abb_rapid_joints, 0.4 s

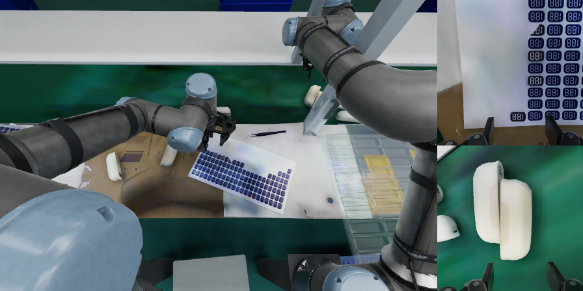R joints -85 -135 -65 -77 80 -146, 747 -424 69, -11 -18 -98, 48 85 -21, 58. L joints -106 -108 -116 -47 90 95, 454 32 42, 0 0 -100, -93 37 0, 57. Camera 88 -10 774, 43 0 -90, 0 -100 0
T_ROB_R: MoveAbsJ [-85.2,-134.9,-65.1,-77.0,80.0,-145.7], vmax, fine, tool0;
T_ROB_R: g_MoveTo 58.2;
T_ROB_L: MoveAbsJ [-106.1,-107.7,-115.8,-46.7,90.1,94.9], vmax, fine, tool0;
T_ROB_L: g_MoveTo 57.5;

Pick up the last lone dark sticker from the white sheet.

T_ROB_R: MoveAbsJ [-85.3,-135.2,-65.5,-76.4,80.0,-145.8], vmax, fine, tool0;
T_ROB_R: g_MoveTo 58.4;
T_ROB_L: MoveAbsJ [-106.3,-107.8,-115.7,-46.7,90.1,94.7], vmax, fine, tool0;
T_ROB_L: g_MoveTo 27.9;
